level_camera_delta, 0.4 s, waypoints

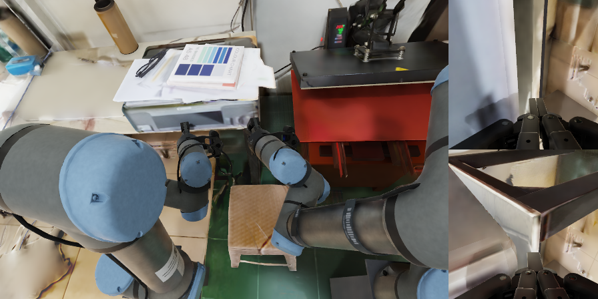R -24 707 459, -31 59 75, -2 78 -62, 0. L -246 707 466, -32 58 75, -1 79 -62, 2. Camera 936, -13 87 48, 99 15 0

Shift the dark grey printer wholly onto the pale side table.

R498498506500500500499 L498496507500500500501
